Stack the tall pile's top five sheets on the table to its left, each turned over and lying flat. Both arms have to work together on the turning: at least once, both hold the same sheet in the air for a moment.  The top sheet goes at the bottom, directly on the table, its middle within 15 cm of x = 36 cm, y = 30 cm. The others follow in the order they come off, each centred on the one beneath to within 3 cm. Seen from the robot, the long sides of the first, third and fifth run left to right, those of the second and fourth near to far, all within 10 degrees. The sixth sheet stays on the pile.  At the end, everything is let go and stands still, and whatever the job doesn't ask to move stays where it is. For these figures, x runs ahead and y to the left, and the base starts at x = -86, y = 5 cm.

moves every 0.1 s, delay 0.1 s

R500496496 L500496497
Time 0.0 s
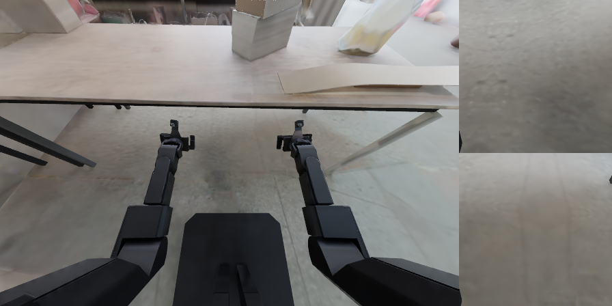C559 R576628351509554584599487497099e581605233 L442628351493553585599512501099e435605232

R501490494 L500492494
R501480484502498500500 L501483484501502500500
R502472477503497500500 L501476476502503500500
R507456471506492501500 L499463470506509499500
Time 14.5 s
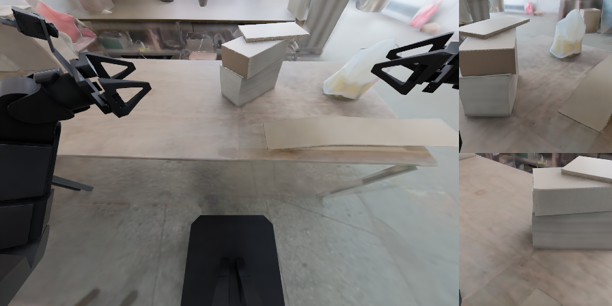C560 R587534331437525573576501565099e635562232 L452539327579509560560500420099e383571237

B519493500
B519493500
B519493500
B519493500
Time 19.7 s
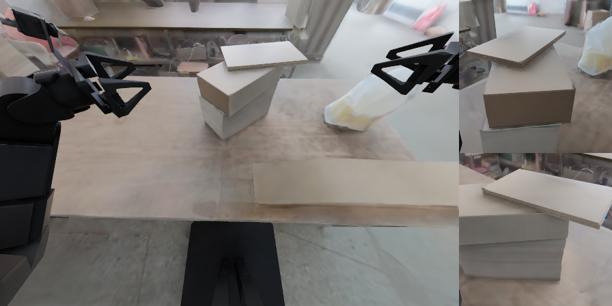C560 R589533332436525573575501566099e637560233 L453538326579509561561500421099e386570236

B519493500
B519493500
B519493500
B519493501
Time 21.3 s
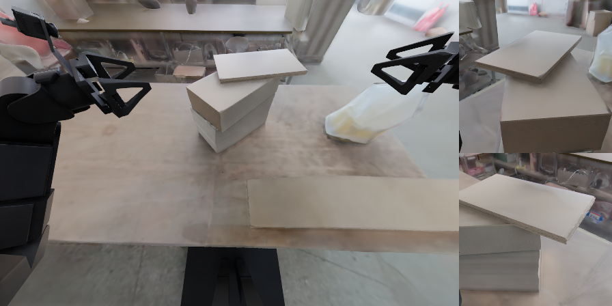C560 R584537332435525572574501567099e633564234 L448542325578509562562500422099e382574233

hold
hold
hold
hold
R498499503500500500460 L505500499
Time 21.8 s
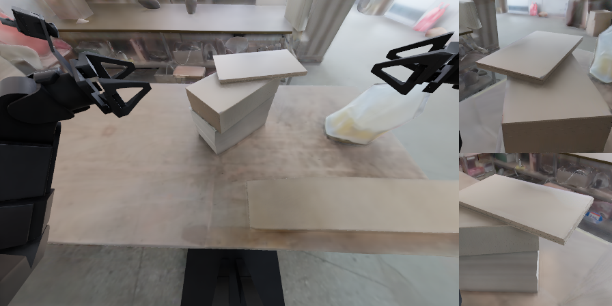C560 R583537332435525572574501567099e633564234 L448542324578509562562500422099e382574233

R496499506500500500460 L510500497502499501500
R491499513499500499460 L524501492505499503500
R487499519498501499460 L537501486506500503500
R481498528497501498460 L554501480509500505500
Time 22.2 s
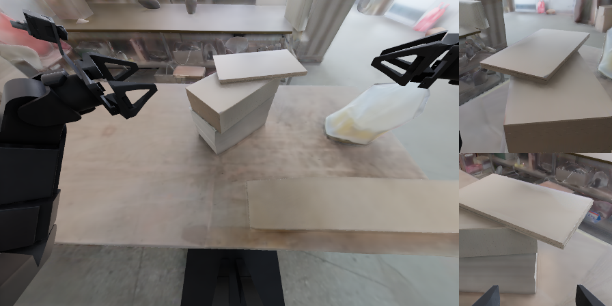C560 R581536335436527572575499566041e633563238 L452542324575509565565505424099e385577234

R476500534495501499467 L563501477512499508500
R469501540494501499486 L573499475515500510500
R468502543493502497500 L574496479518498512500
R465501544492501496500 L575495483520498514500
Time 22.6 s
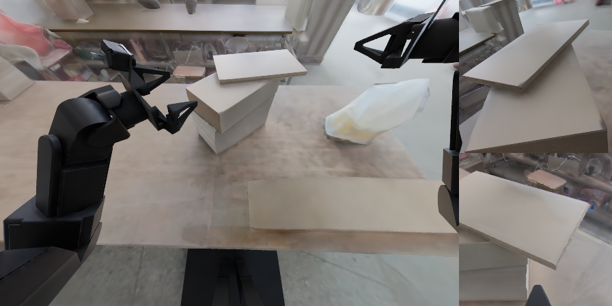C560 R573535349442536573578499563000e629561255 L474547320567511574568530433099e399589240

R465502545491502495500 L575498487521497516500
R465504545490503495500 L574500494521496520500
R464506544488504495500 L574503499520495523500
R463508544487504494500 L570504508519494525500
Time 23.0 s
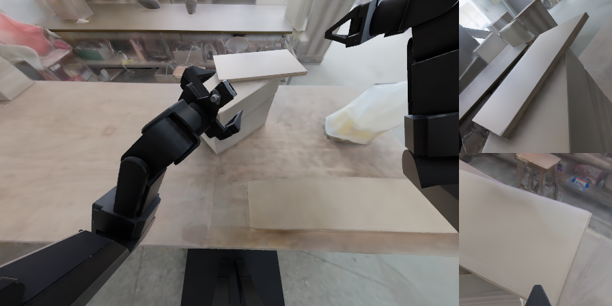C560 R562536366450550571581499558000e618556276 L501548319554505584559569458099e423599254

R462508543486504493500 L567511516517493527500
R462512542485505493500e464467546 L563514526516492529500
R462514542484506493500e461462543 L562516532514491531500
R465520540483506491500 L555516543511490528500
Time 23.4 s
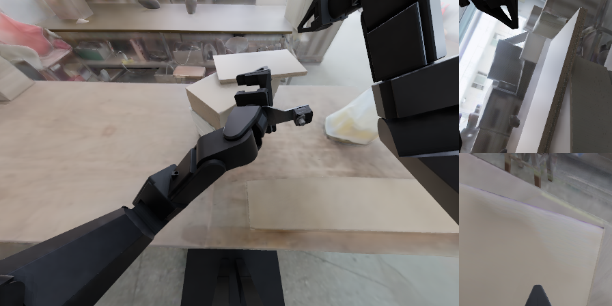C560 R549538382462568563586500551000e604546294 L524550326539500592529595488099e443596270

R462523538482506492500 L552515549508492524500
R464528532483506494500 L538516557504494516500
R468529528486506495500e454470524 L530514560501497509500
R478528519491504497500e467479515 L515512554500497505500
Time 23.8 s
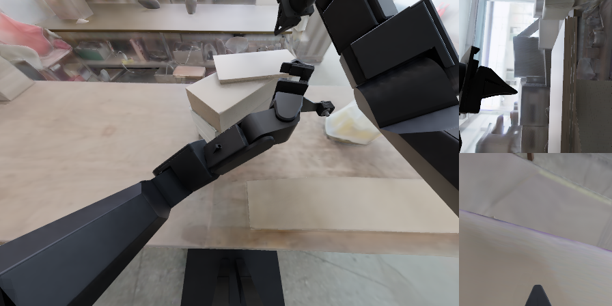C560 R535546396475583550590500544000e587534307 L542554345532499595504600500099e456585286

R484525513495502497500 L508508546500497503500
R488519507496501499500 L502504532e502480516
R487514504 L500501523e499482515
R489505502 L501499510
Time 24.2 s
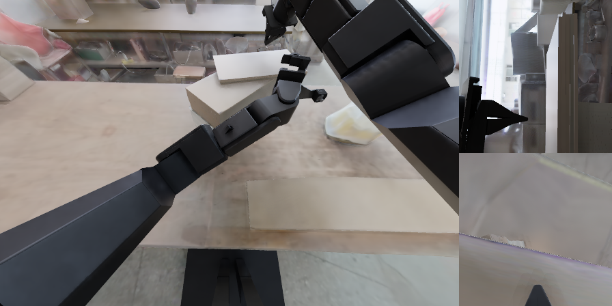C560 R531554400479587545591501541000e579529311 L546557360529499596502600500099e459578292

R492501501 L499503505
R493500500 L499503502
R493500500 L499503502
R492500499 L499502502
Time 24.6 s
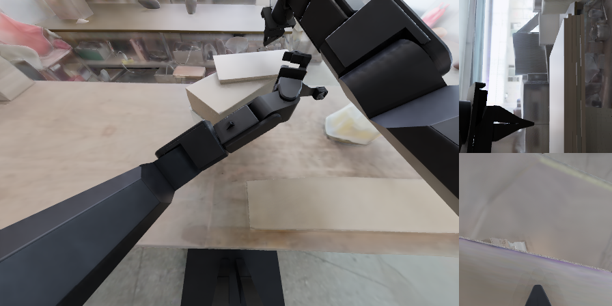C560 R531555401479587545591501540000e577529311 L546556361529499596501600501099e459576294

R492500499 L499502502
R493500499 L499501502
R496500500 L499500502
hold
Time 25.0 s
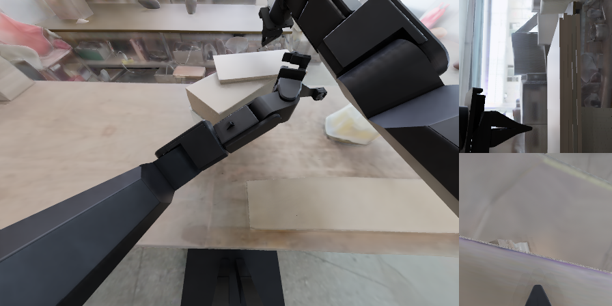C560 R529555401479587545591501541000e577529311 L546557362529500596501600500099e459576294

hold
hold
hold
hold
L499500500500500500460
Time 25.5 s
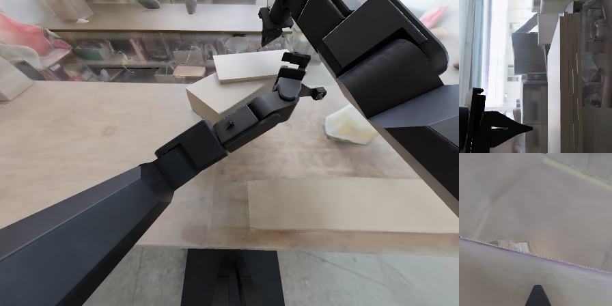C560 R529555401479587545591501541000e576529311 L546557362529499596501600500099e459576294

L500499500500500500460
L500499500500500500460
L500499499500501500480
L500499499500501500495
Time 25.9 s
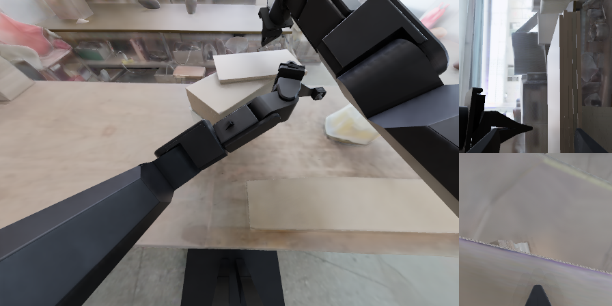C560 R529555401479587545591501541000e576529311 L546557362529500596500600500046e459576294

hold
L501498499
L501498499
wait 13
L500499500500500500495
L500499500500500500495
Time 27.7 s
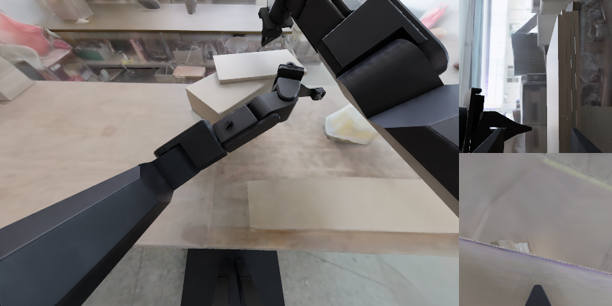C560 R529555401479587545591501541000e576529311 L546557362530500596500600500042e459576294

hold
hold
hold
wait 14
R494500499 L500500500500500500510
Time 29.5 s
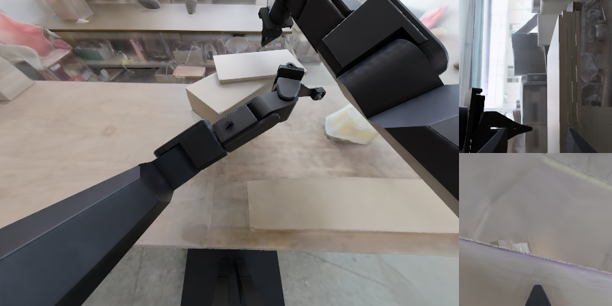C560 R529555401479587545591501541000e576529311 L546557362530500596500600500039e459576294

R489501498 L500500500500500500510
R476503495 L500500500500500500505
R467505493
R469505492 Le497493505
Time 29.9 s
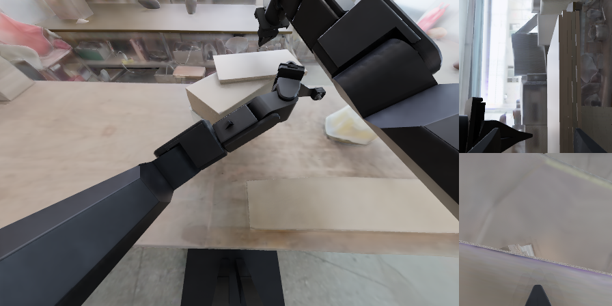C560 R524555401480587545592501539000e574529312 L546557362530500596500600500047e459575295

R475505493 Le496491507
R490506496 L498499502
R498507497e502499500 L496502503
R500507497e503499499 L498503501
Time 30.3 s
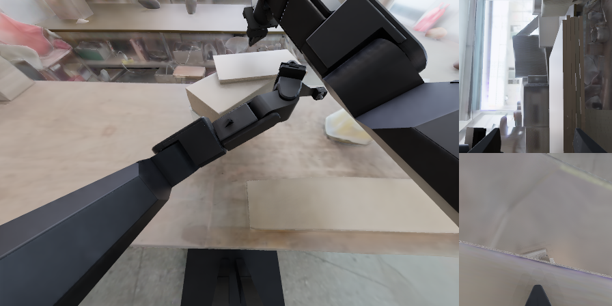C560 R516555399479587545591501541000e569529313 L547557362531499595500600501047e458574296

R503505498 L498503501
R503501499 L499502500
R503501499
R504501500
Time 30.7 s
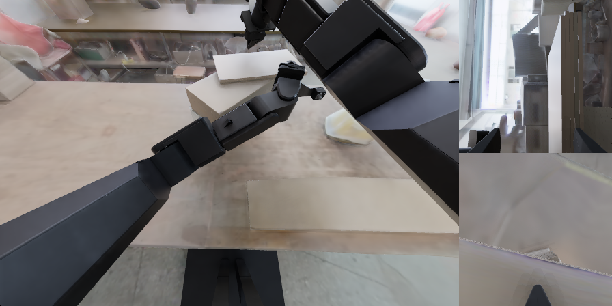C560 R515556398478587545591501542000e569529313 L546557362530499595500600501047e458574296

R505501500
R504501500
R502501500
hold
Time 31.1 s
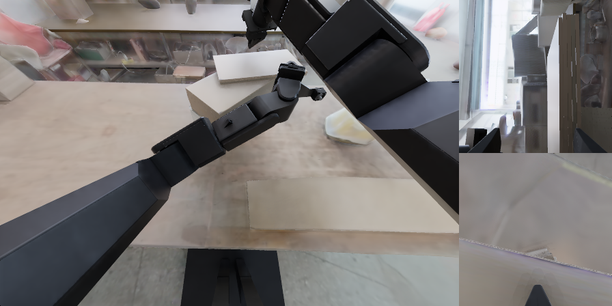C560 R516556399479587545591501541000e570529313 L546557362530499595500600500047e458574296

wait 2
R500507498 L500499501500499500494
R500512497 L500499501500499500494
R501518495
R503520495
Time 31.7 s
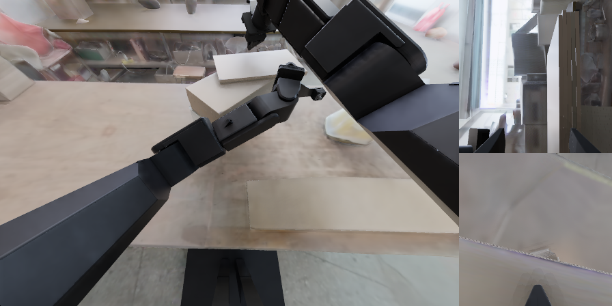C560 R516558398478587545591501542000e570531313 L546557362529500596500600500042e458573296

R503516495 Le498493505
R502512495 Le497492506
R501510489e511504497 L499495501
R501510483e515506495 L498496501
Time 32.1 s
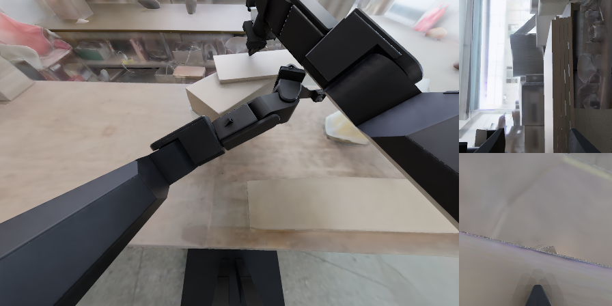C560 R517561397478586546591501541000e573534312 L547558361530500595500600500042e457572297

R504509478 L498497501
R504509477
R502509478
R502509480 Le496492505
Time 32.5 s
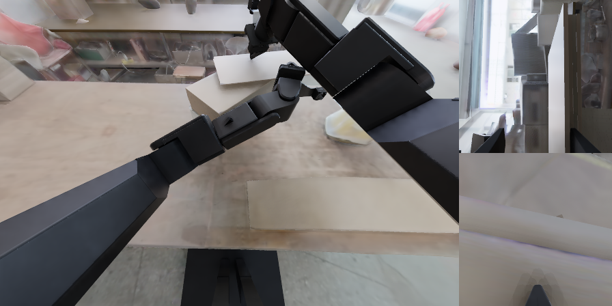C560 R518561390478586546591501541000e579536310 L546557362529500596501600500042e457572297

R501501487e511494498 Le495491506
R501494493e507484501
R503480498
R502469501
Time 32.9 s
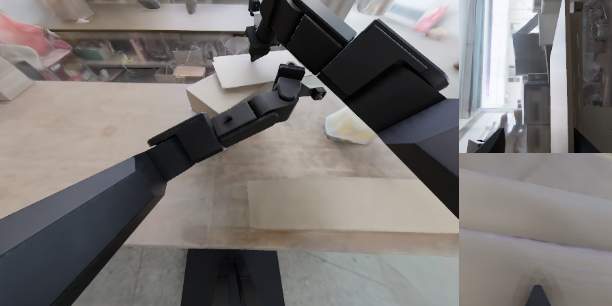C560 R518561385479587544591501541000e582534309 L546557362529499596500600501042e456570299

R501471503
R500481504
R500494501
R500496501
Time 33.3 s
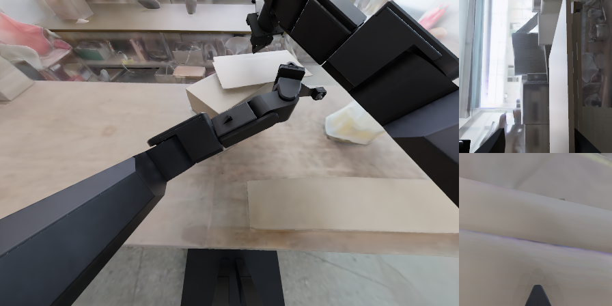C560 R519554385479587545591500542000e582530310 L546557362529499596501600500042e456570299

R501496501
R501496501
R500497501
R500496501
R499496501
R499496501
R500496500
R499497500
R499498500
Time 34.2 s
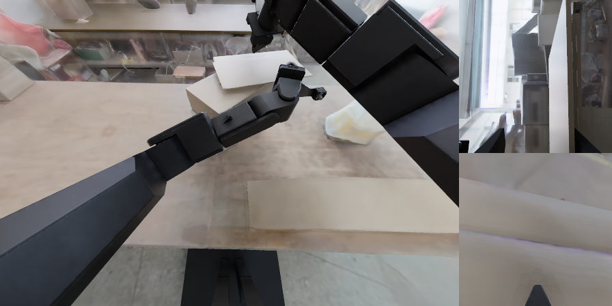C560 R519554385479587545591500542000e582530310 L546557362529499596501600500042e456570299

hold
hold
R503495499501500500500 L500499500500500500460
R507492498502500501500 L500499500500500500460
R518483496505500502500 L500499500500501500474
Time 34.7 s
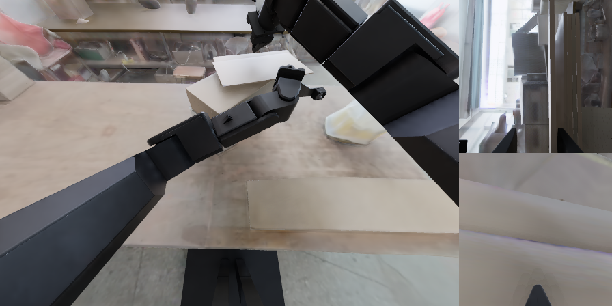C560 R519553385479587545591501542000e584530309 L546557362529499596501600500016e456570299

R527475494507500503500e532485489 L500499499500501500494
R537467490509499504500e544483482 L499494498
R546461487512498501500 L500487495
R546465478514494506500 L494471490e492486509
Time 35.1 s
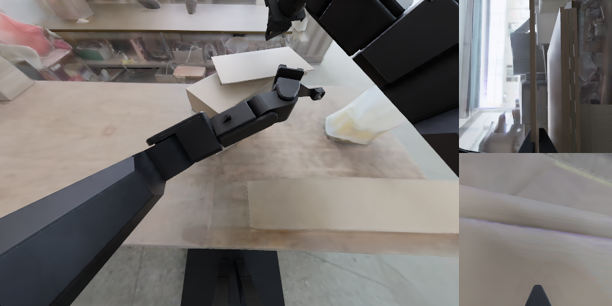C560 R532540382473579555591501542000e599527302 L545557362529501596499600499002e455568300

R546469472515491509500 L489458484e488482510
R550480465514490509500 L471449479504499499498
R551491463513489509500 L459454473502498497498
R549491463513488509500 L446462472502496497498
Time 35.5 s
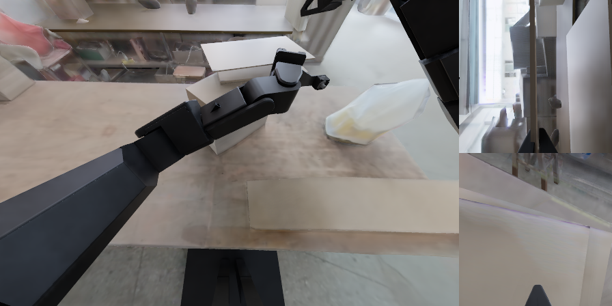C560 R548527373455562564583503555000e617528288 L537546357526503597498600498002e449564302

R550489465513489509500 L439467473503494497498
R542491472511492508500 L438475474503493496498
R537497477508495506500 L437481474502493496498
R522502485504496503500 L437492475500493492498
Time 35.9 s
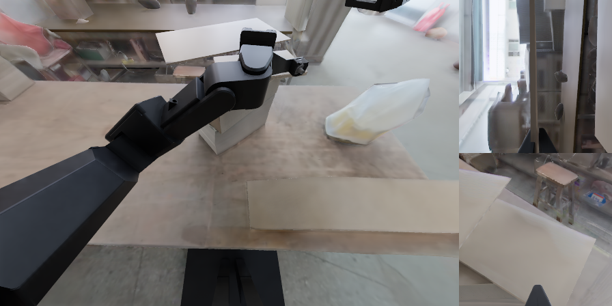C560 R565519360437541566573501569000e632531269 L512535349514500599500600500002e433565298

R517506492501499501500 L434492476502492487498e465532463
R507505497 L434497476502492481498e469541453
R506509500 L434499476503492475498
R505509501 L431501479504491472498
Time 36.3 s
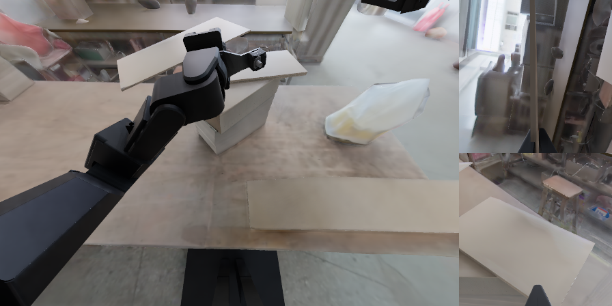C560 R569518356434537565570499572000e635532263 L482533341500497600526597503002e417577281

R505509501 L429502480505491470498
R505509501 L432508480505491468498e487537434
R505509501 L432509480505491466498e496535434
R504507501 L435513482505491463498
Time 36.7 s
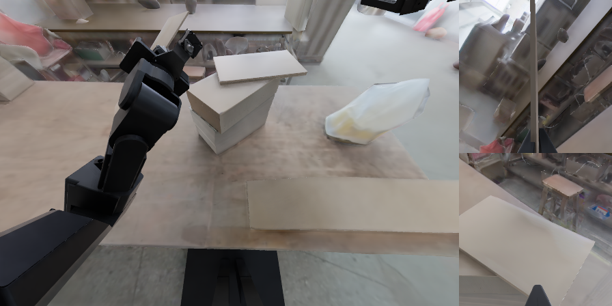C560 R569519356434537565570500572000e636532263 L457534335487492599561578514002e409588262

R502503500 L439513484506491463498
R501502500 L445517486506492463498
L446518487507491463498
L450522489506491463498
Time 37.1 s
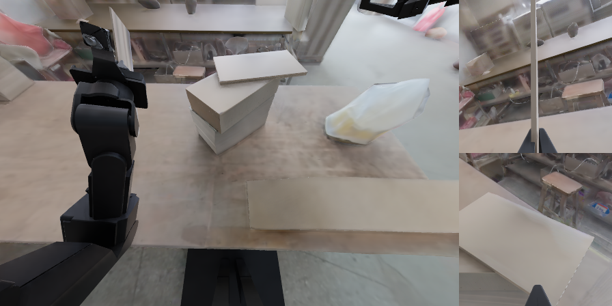C560 R570520356434538565570500571000e636532262 L434539330473493596590533528002e413598242

L452524491506490463498
L456529493506490463498
L459531493506489463498
L462535494506488464498
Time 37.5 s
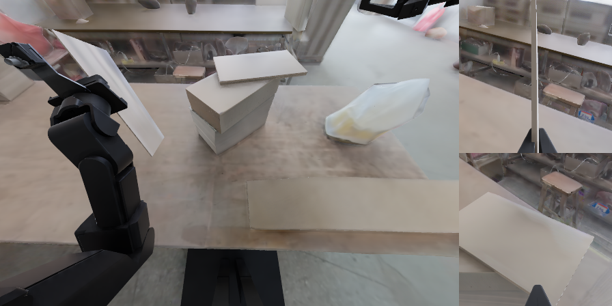C560 R570520356434538565570500571000e636532262 L416547327461501592590477538002e425605235

L465535495507488464498
L468539497507488463498
L469538498508487464498
L473546499507487464498
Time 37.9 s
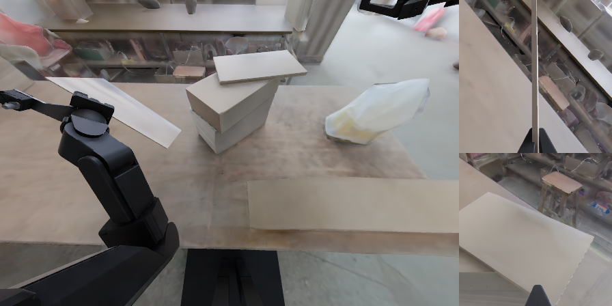C560 R570520356434538565570500571000e636532262 L403561326452515586558432544002e442608236

L476554500506486463498
L482564501504488469498e534500503
L487569503503491475498e525500493
L490577499498494485498
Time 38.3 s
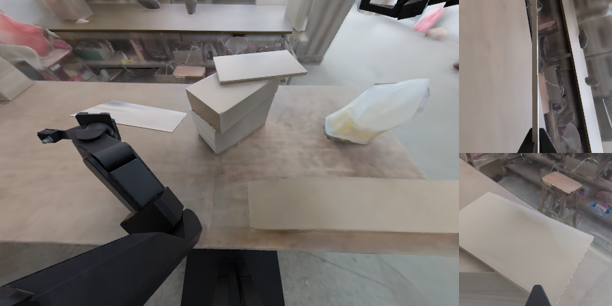C560 R570520356434538565570500571000e636532262 L395580328449527582513409539002e456609240

L494583497497495490498
L502578496495498492498
L503568495494499495498e498503473
L502545495497500498498e489503475
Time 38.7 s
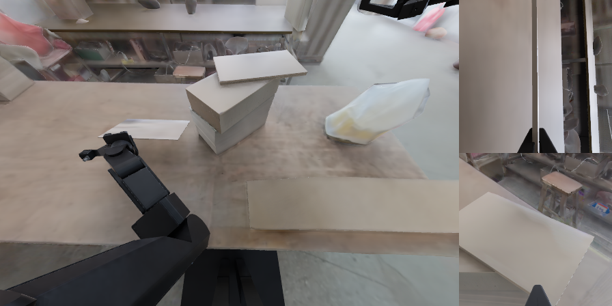C560 R570520356434538565570500571000e636532262 L393608330448533579499407538002e462609234

L501533494495501501498
L499514495
L501507497
L501503497e497500494
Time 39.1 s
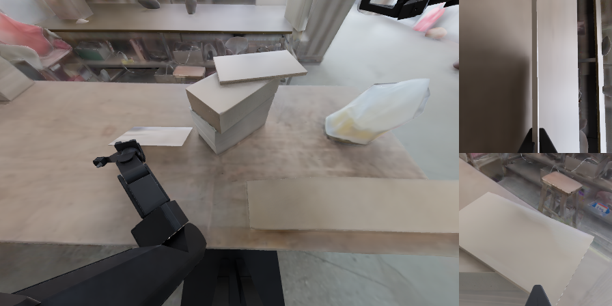C560 R570520356434538565570500571000e636532262 L393615329449535578500409541002e460610230

L501503497
L500504496
L498505494
L498504495
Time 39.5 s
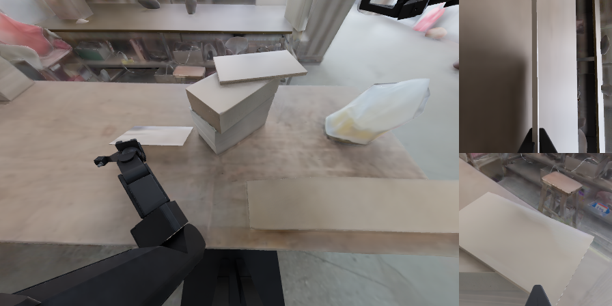C560 R570520356434538565570500571000e636532262 L393615329449535579500409541002e460610229

L499502497
hold
hold
hold
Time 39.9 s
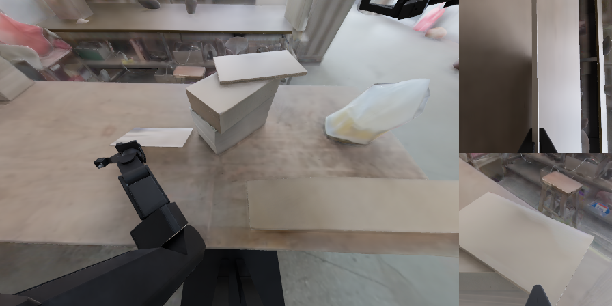C560 R570520356434538565570500571000e636532262 L393616328449535578500409541002e459610228

hold
hold
L500503500499500499540
L500507501499500499540
L500506502497500500540
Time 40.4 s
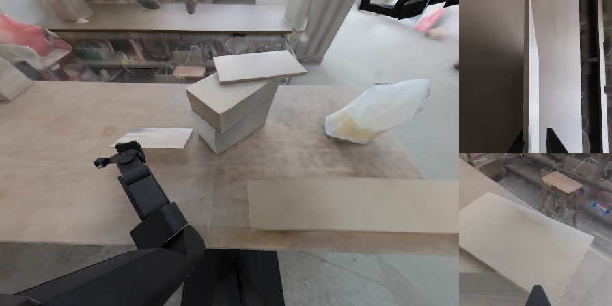C560 R570520356434538565570500571000e636532262 L393616328449536578500409542022e459610228

L501504502496501500540e484500496
L501499501495501501530e480500496
L501497499493502502515
L501495491495500501500
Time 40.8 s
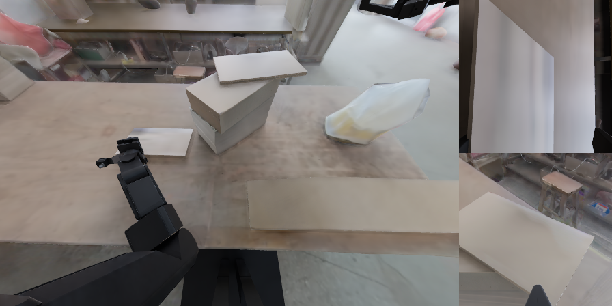C560 R570520356434538565570500571000e636532262 L393620328449543575499413549074e454610227

L501490486
L499490476e494500474
L500494470e494499468
L501485481500502505500
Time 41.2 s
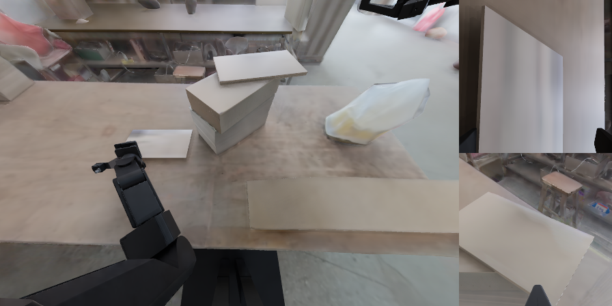C560 R570520356434538565570500571000e636532262 L393620320449546573498415552075e453610222

L503476494502503505500
L508457500504506510500
L509443496505508515500
L519433490506512524500e475493469
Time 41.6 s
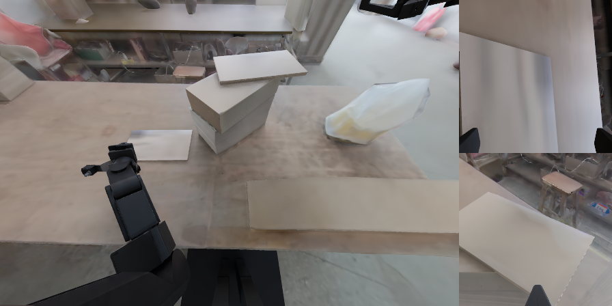C560 R570520356434538565570500571000e636532262 L395609316450538577512415551075e448609212

L526428487507515531500e470490461
R498500502 L537431487507517535500
R496501503 L541435487508516536500
R490502508499500500500 L548442488507516536500
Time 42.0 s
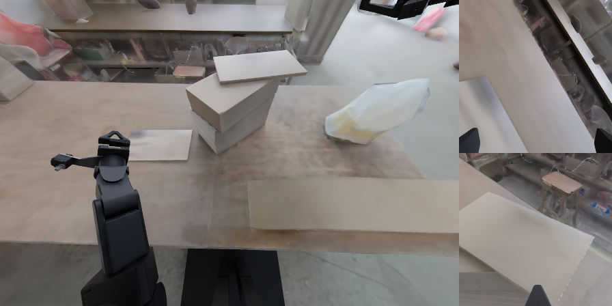C560 R570520356434538565570500571000e635532263 L406583311455508589561430537075e437605199

R485505512498501499500 L550446487507513538500
R474507518497500498500 L557451489507512537500
R468504520498500497500 L561455491506511536500
R464503525497501497500 L565458493505509535500e500501505
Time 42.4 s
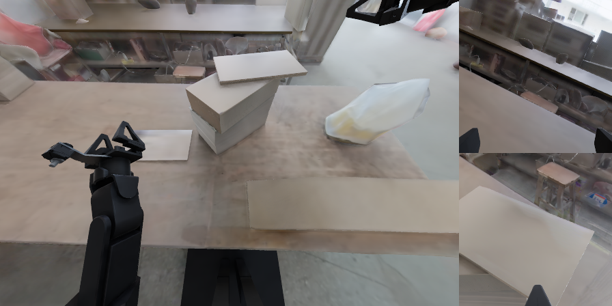C560 R565525363438543566573501568000e631533270 L426564307473479594595477523075e429601192

R461507526495501496500 L567461494505507535500e508506512
R458509528494502495500 L567466497505505531500
R458509528494503494500 L570467501504505530500
R458510528493504494500 L570468504504504530500
